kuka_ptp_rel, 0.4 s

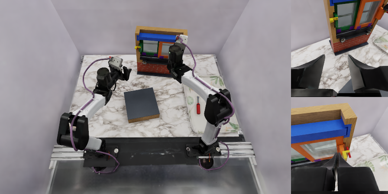R joints 28 106 89 9 45 6, 526 -161 293, 95 -30 -10, -31 -95 0, 0. L joints -14 81 49 31 16 0, 432 152 254, 87 -49 -3, -49 -87 0, 60. Camera -167 47 949, 50 -1 -87, -2 -100 0

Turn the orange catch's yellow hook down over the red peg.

R: PTP_REL {A1 -0.02, A2 0.19, A3 0.28, A4 -0.24, A5 0.03, A6 0.07}
L: GRIP(60.3)
